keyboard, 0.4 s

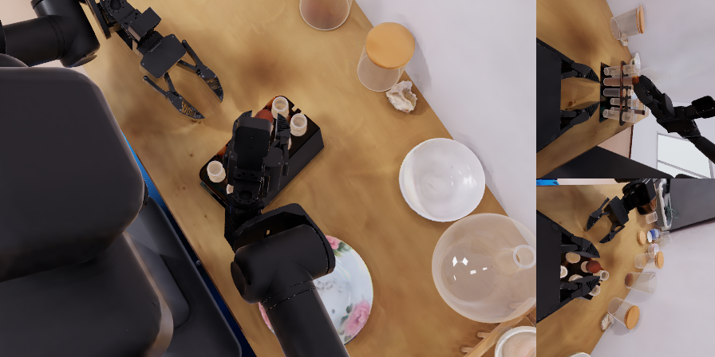R -7 1071 345, 10 57 81, 99 0 -13, 42. L -107 1153 398, 69 27 -67, -70 0 -72, 42. Camera 1203, 0 97 22, 100 0 0

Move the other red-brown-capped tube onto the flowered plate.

R> d1 f5 w5 x42 L> x1
